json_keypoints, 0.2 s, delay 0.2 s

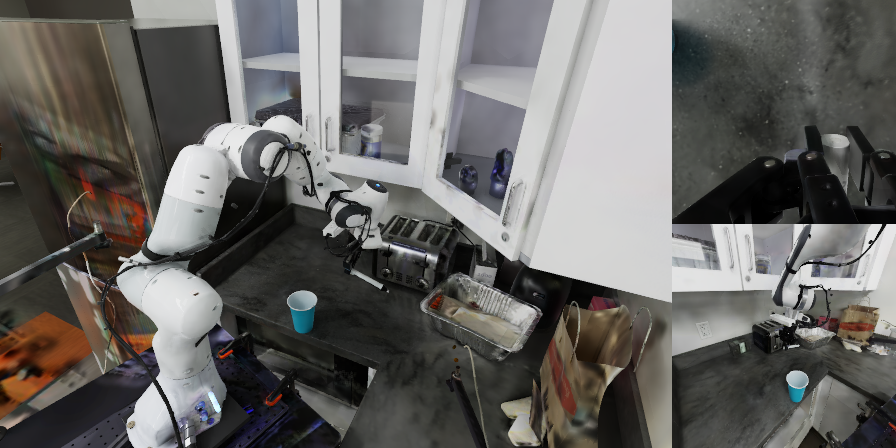R 603 33 160, -4 26 -96, 96 27 4, 20. Camera -224 -656 943, 65 58 -49, 67 -74 0
{"arm": {"points": [608.0, 1.2, 275.8, 584.0, 27.3, 159.4, 622.8, 38.2, 160.9]}}

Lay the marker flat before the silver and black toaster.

{"arm": {"points": [649.4, 9.1, 202.2, 637.9, 13.8, 82.5, 657.2, 19.2, 82.5]}}
